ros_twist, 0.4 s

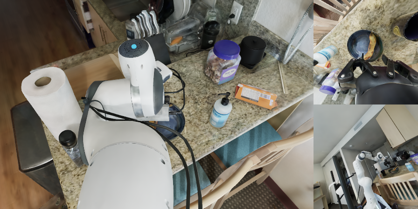R 591 11 139, 18 -9 -98, 5 100 -8, 69. Camera 127 -25 788, 61 2 -79, 3 -100 0

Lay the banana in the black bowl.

twist: {linear: {x: -0.001, y: 0.001, z: 0.012}, angular: {x: -0.01, y: 0.00, z: -0.01}}
gripper: {position: 0.089}
